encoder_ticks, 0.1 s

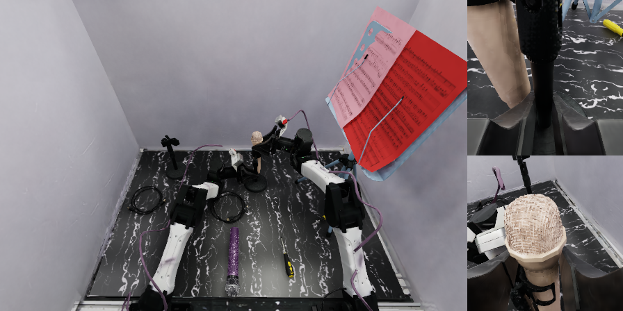R joints 14 140 114 35 -59 18, 576 -26 233, 31 95 7, 94 -29 -15, 40. L joints -17 158 110 60 67 -13, 534 -29 79, 9 -99 10, -100 -8 3, 16. Camera -108 71 885, 69 0 -73, 0 -100 0
2202,3641,3349,2447,1375,2252,40,1858,3842,3295,2728,2815,1901,16

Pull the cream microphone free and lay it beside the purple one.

2192,3649,3408,2469,1387,2331,0,1851,3854,3295,2728,2843,1935,0
